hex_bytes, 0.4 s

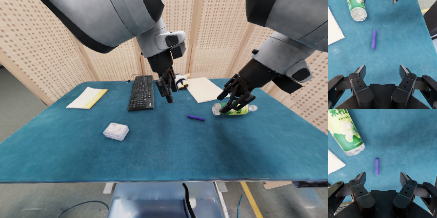R 213 238 284, -35 93 11, -29 0 -96, 73. L 29 218 323, 32 94 -10, -26 -1 -97, 72. Camera 371, -2 67 74, 100 2 0

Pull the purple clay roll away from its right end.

7F37D194881976D85424889C75BA5D7DF8A78722B4
